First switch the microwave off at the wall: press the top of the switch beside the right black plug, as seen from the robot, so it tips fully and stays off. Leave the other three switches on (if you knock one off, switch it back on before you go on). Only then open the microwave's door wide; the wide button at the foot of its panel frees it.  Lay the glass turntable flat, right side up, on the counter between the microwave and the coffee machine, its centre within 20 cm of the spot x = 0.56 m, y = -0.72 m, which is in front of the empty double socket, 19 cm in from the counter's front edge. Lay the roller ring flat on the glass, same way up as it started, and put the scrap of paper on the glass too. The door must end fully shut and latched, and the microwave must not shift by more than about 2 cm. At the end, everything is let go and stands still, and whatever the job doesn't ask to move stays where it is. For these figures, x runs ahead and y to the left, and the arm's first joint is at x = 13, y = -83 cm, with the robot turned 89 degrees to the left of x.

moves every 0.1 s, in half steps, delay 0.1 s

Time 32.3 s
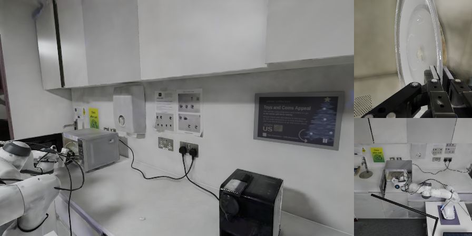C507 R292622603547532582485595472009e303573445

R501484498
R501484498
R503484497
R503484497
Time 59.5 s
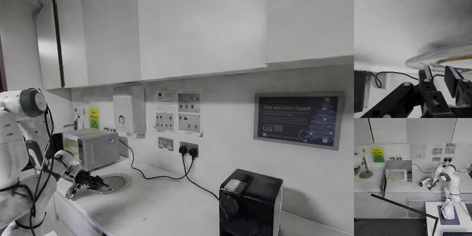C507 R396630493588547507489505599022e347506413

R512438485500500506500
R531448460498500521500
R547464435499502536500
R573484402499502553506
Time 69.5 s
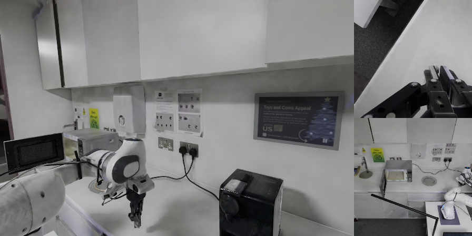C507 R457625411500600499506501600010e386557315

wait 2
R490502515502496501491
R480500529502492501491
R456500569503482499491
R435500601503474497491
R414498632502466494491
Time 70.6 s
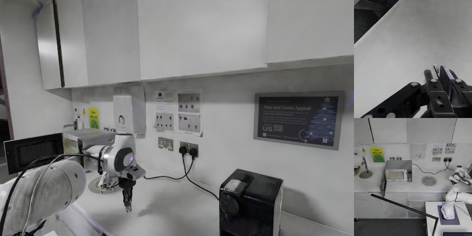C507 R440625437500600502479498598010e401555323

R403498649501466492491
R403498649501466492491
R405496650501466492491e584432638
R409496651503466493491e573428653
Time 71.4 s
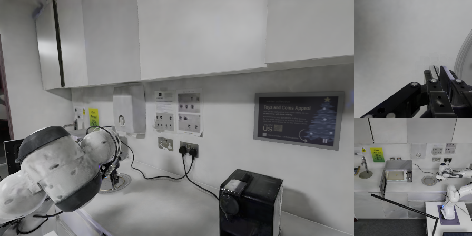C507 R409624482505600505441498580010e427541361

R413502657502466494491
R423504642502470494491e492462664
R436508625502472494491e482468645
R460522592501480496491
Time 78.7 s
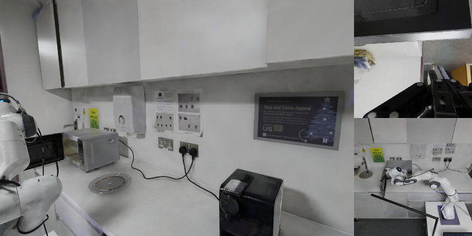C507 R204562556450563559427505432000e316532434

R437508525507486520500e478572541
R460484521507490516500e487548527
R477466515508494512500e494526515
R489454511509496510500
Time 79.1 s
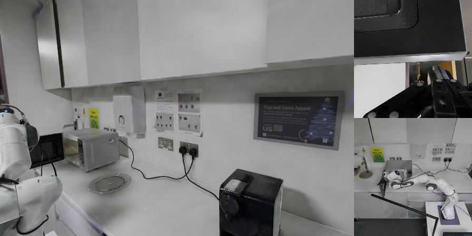C507 R194571558442560554432500427000e312543440

R495450507508498507500
R499452504509498506500
R499454504507500505500
R499458502507500505500
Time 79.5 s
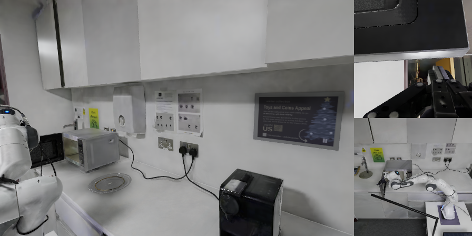C507 R193570559440559554432499426000e312545441

R501466503506500502500
R502478501
R503488499
R503496499
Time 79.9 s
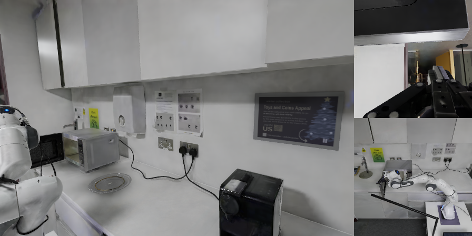C507 R193566559439556556432499426000e312545441

R503500497
R503500497
R503500497
R503500497
R503502497
R503502497
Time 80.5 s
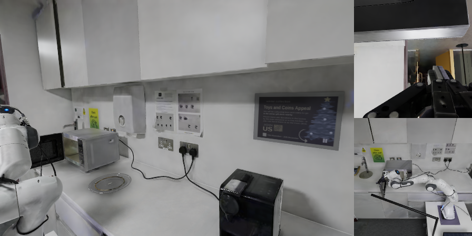C507 R193565559439556556432500426000e312545441

R503504497
R503504497
R503502499
hold
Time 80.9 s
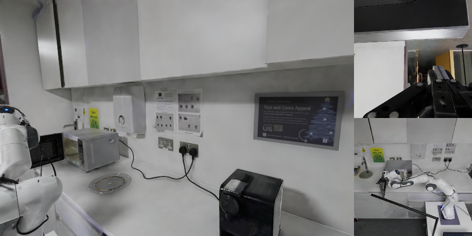C507 R193565559439556556433500426000e312544441

hold
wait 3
R499518502
R497534503
R495558502497500497500
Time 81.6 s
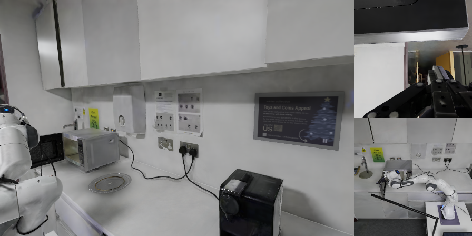C507 R193566559439557556433500426000e312544441

R492574503495502496500
R500576496489504489500
R510574487484506485500
R534556468478512479500
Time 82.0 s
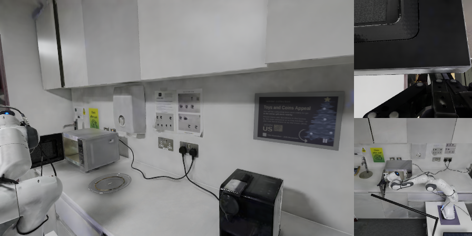C507 R194576558442561554432500426000e312544440

R558544452475518475500
R588544435473526476500
R610544423476530480500
R629544417480534486500
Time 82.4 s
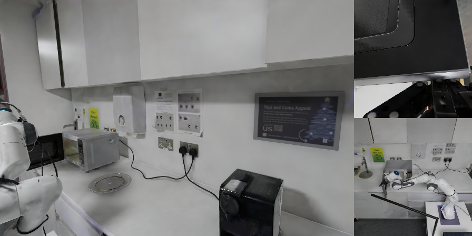C507 R201578554452570553426500432000e313538436

R642542416483534489500
R650542419488536493500
R651540422491536496500
R651540432492536499500
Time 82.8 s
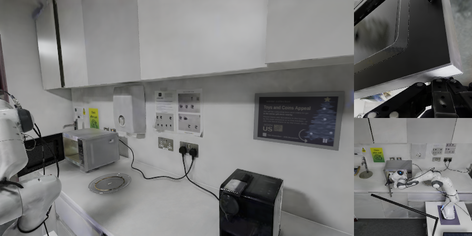C507 R220578547465575557416502446000e321523425

R648540440493536502500
R644540449495538502500
R638540455497538503500
R633538466500538504500
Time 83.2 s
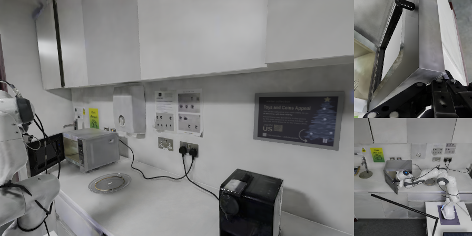C507 R243579543477574563407502464000e331512416

R628534479502538505500
R626534491504538506500
R622538496504536506500
R618540505503536503500
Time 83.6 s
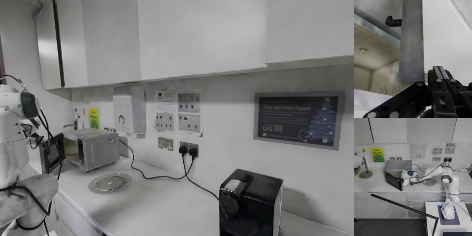C507 R264579544489571570401501483000e340507411

R615542513503536503500
R607536523504534501500
R597510538508532501500
R582486547511526500500
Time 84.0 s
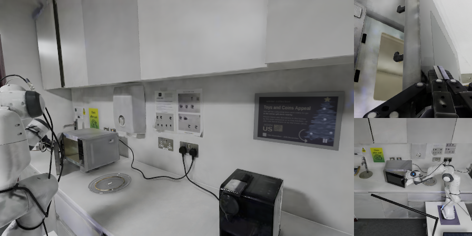C507 R284587546501570571400501501000e345505411

R576476553513524501500
R571474560511520500500
R568474563511518498500
R558474570511514498500
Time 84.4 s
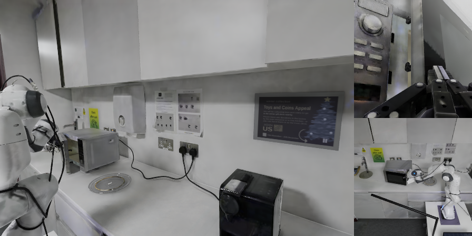C507 R298588551509569572401500513000e347505411

R549474577511510498500
R540474584511506498500
R535474591511504498500
R527474590510502495500
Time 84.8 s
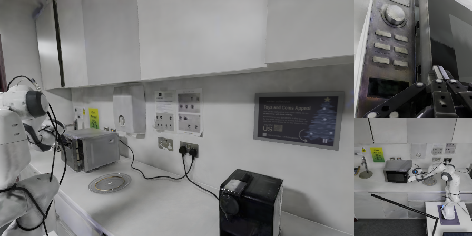C507 R309588556513568572402499519000e347506413

R523474589511500494500
R517472582512500492500
R511472575512500492500
R505472569510500491500
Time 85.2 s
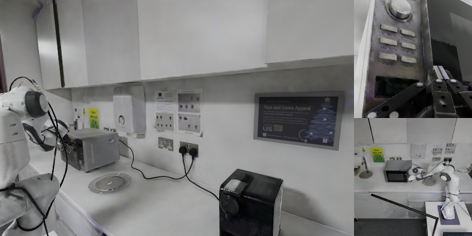C507 R313588560513568572402497521000e346506415

R501472563510498491500
R496472559510498491500
R493472555509496493500
R492472555509496493500
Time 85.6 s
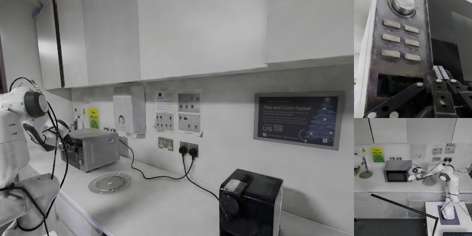C507 R314588562514568572402498521000e345507416

R489472549509496493500
R490470548509498493500
R491470546509498493500
R491470546509498495500
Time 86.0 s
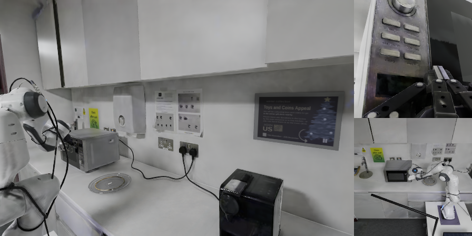C507 R314588562514567572402498521000e344507416

R491470546509498495500
R491470546509498493500
R491470546509498493500
R491470546509498493500
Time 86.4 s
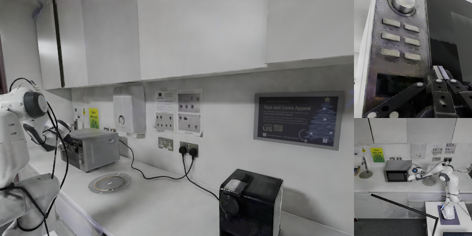C507 R314589562514568572402498521000e344507416

R491470546509498493500
R491470546509498493500
R491470546509498493500
R500500500500500500500
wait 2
R496490505
R478474506504498500500
R466464506507498498500
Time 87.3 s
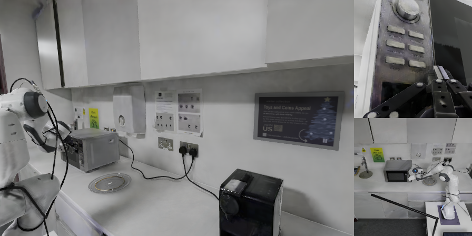C507 R315591561515568571402499522000e344507416

R445450498510498497500
R427440489510500495500
R419434466508512497540
R418430451503520497540
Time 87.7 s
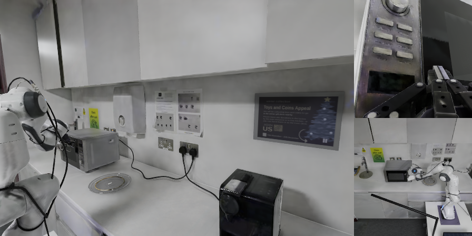C507 R310586561515566573402499521001e344507415

R431438447501522498540
R446446451500520500540
R467462468502514501540
R483474483502510501540
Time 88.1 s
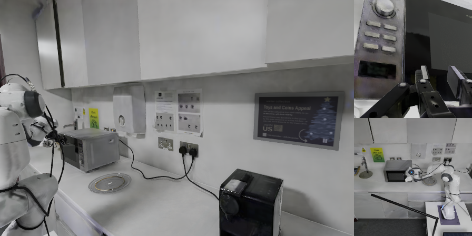C507 R301580554522566571404500530034e345506411

R490482492502506501540
R491484496502504501540
R489484496502504501532
R487484495502504501523
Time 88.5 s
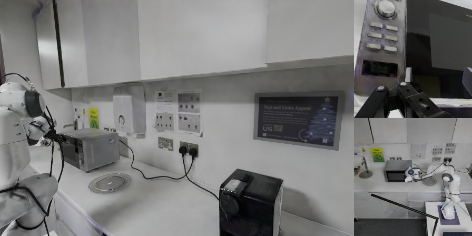C507 R301579553524567571405500532069e345505411

R487486495502502501514
R489490496502502501505
R494496498
hold
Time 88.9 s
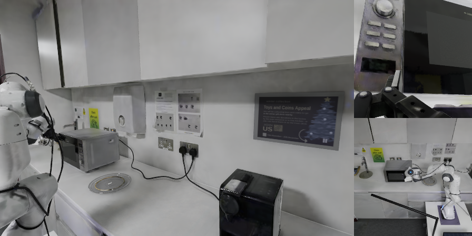C507 R299577552524566571406499533088e345505410

hold
hold
hold
hold
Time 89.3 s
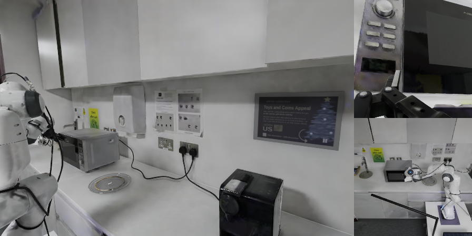C507 R299577552525566571406499533088e345505410

hold
hold
hold
hold
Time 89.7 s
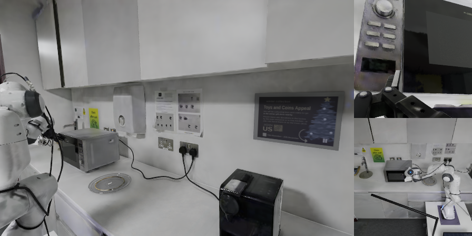C507 R299577552525566571406499533088e345505410

hold
hold
hold
hold
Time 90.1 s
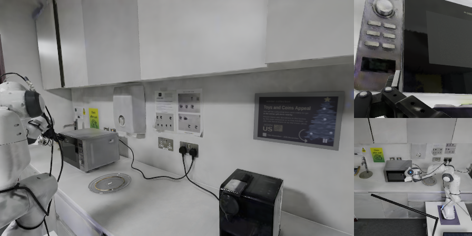C507 R299577552525566571406499533088e345505410

done
